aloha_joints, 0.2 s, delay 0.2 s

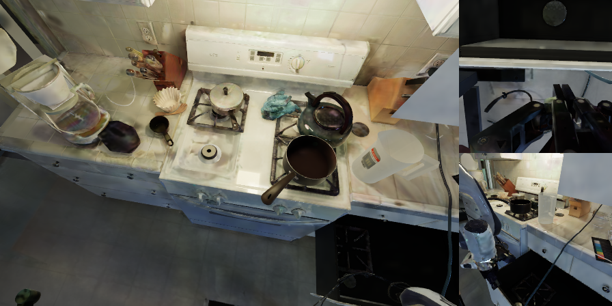R joints -38 28 -15 -138 37 162 92, 253 -396 -150, 5 3 -100, 3 -100 -3, 5. Camera 331 209 804, 46 8 -89, 17 -99 0
[-0.663, 0.481, -0.265, -2.409, 0.646, 2.827, 1.611, 0.06]

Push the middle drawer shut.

[-1.009, 0.535, 0.000, -2.409, 0.995, 2.956, 1.169, 0.00]
